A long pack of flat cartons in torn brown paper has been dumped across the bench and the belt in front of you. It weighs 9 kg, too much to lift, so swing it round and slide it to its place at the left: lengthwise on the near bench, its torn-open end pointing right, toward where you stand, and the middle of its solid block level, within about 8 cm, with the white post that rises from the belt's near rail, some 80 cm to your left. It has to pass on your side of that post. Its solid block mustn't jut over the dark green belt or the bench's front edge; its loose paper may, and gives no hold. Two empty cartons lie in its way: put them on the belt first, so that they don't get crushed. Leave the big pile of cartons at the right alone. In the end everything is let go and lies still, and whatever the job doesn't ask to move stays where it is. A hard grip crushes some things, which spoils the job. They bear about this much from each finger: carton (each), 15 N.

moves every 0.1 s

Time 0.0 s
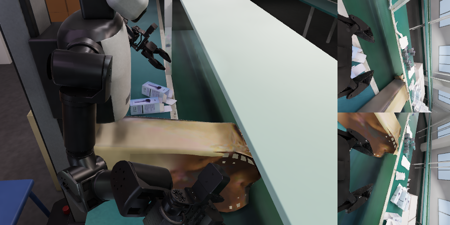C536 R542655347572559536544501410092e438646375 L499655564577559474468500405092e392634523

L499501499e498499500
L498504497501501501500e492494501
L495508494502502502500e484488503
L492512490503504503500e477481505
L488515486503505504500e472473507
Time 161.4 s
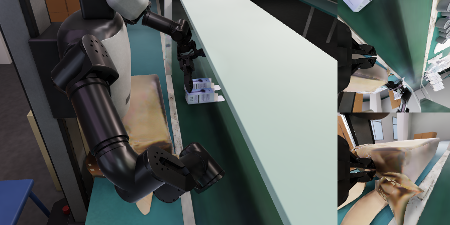C536 R471694429439549562534587464003e481611340 L523673528506562422456431442003e451587579

R499488506
R499487511
R500486516
R499486519504500501500
R499485523506500501500
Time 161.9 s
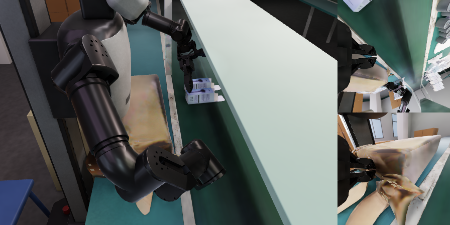C536 R471693429439552560534585461002e481610340 L523673528506562422456431442003e451587579

R499485524506501501500
R499485527507501500505
R499485526507500500505
R499484525507500500505
R500482528508500501505e504503506
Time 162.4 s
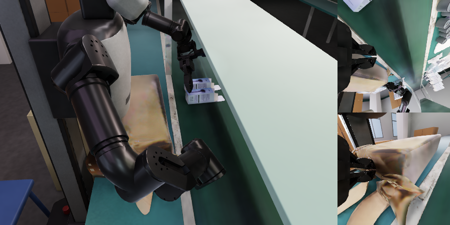C536 R471693429439553559534585459002e481610340 L523673528506562422456431442003e451587579

R499484526507500501505
R497482534509501501505e505506508
R497486529508501501505e504505506
R496486530508500501500
R495483536509500502500e505508509
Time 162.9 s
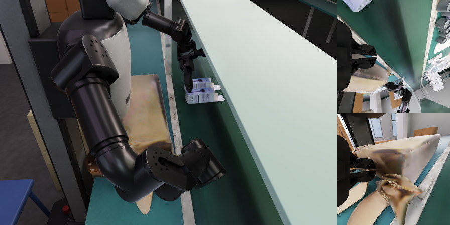C536 R471693429440553559535584459003e481610340 L523673528506562422456431442003e451587579

R495485530507500502500
R493483537509500502500e504508509
R492482537509501502500e503507508
R492485532508500502500
R491483536509501502500e503507508
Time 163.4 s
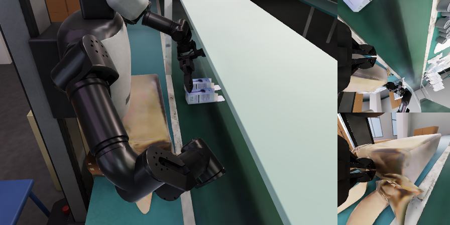C536 R471693430440554559535584459003e481611340 L523673528506562422456431442003e451587579

R492484531508500502500e502505506
R492484531508500502500
R489481540510499502500e504509510
R488481537509499502500e503508509
R490484533508500502500
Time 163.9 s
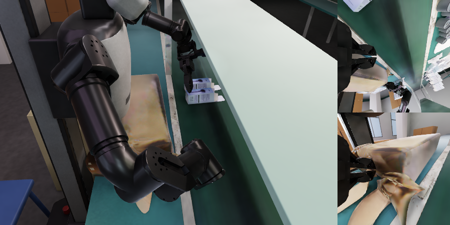C536 R471694430440554559535584459003e480610340 L523673528506562422456431442003e451587579

R487482540509500502500e503510510
R488481539509500502500e503509509
R486480539510499503500e503509510
R488483534508499502500
R485480541510499503500e503510511
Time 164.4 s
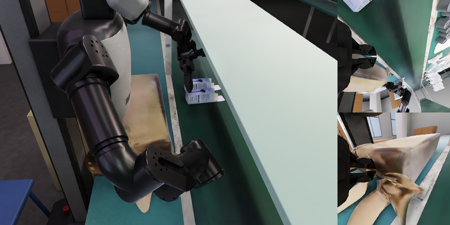C536 R471694431441554560535584458003e480611340 L523673528506562422456431442003e451587579

R486480540510499503500e503510510
R487482532508499502500
R488481534509499502500e502507508
R488479537510499503500e503508508
R486479538510499503500e503509509
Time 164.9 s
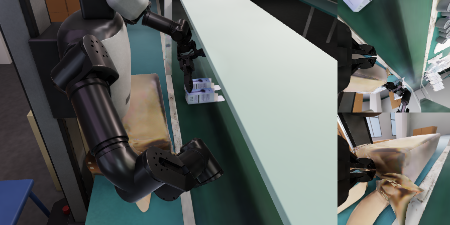C536 R470694432440554560534584459002e480611340 L523673528506562422456431442003e451587579

R488483533508499502500
R488481533509500502500e501507506
R489478535510500502500e502506506
R490482530508500502500
R485475551513500503500e504511512
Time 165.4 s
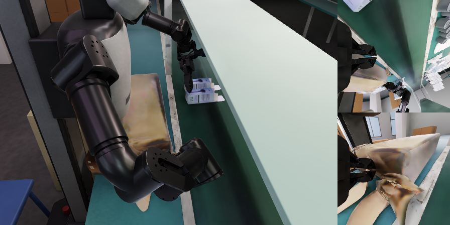C536 R470694432441554560535584458003e480611340 L523673528506562422456431442003e451587579

R487483533509499503500
R486481537510499503500e503508509
R486480536510500503500e503508508
R486483531508499503500
R484481538509499503500e503509510
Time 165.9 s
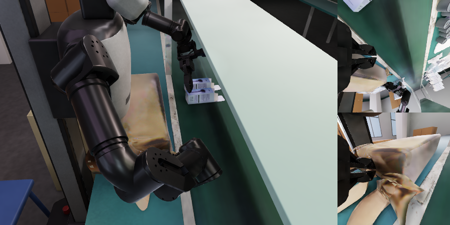C536 R470694433441554560535584459003e480611340 L523673528506562422456431442003e451587579

R485481537509500503500e503509509
R483481539509499503500e503510510
R482484533508498503500
R486481530508499503505e502507507
R488481527508500503505
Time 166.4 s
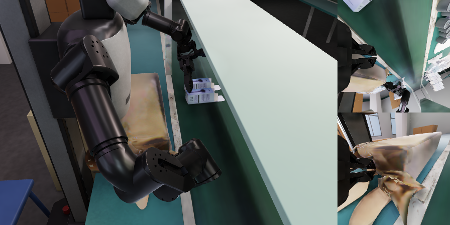C536 R469694433441554560535584458002e480612341 L523673528506562422456431442003e451587579

R484477541510500504500e503509510
R486483530508499503500e503507508
R484480539509499503500e503510511
R483481537509499504500e503510510
R484484532508499503500
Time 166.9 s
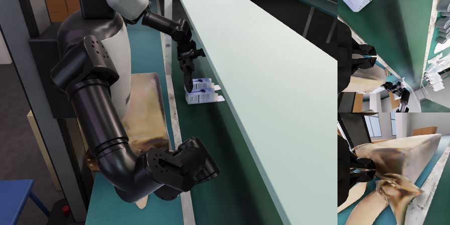C536 R468694435441554560535584459002e480612341 L523673528506562422456431442003e451587579

R485482533509500503505e502508508
R483480536510500504505e502508509
R486482532508500503505e502508508
R479472557514500504500e504514515
R500500500500500500500
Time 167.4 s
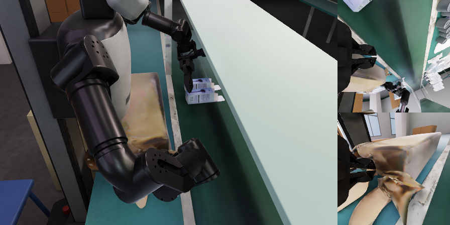C536 R469695434442555560535584458003e480612341 L523673528506562422456431442003e451587579

R500500500500500500500
R500502494
R502502495
hold
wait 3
R500493502502500501500
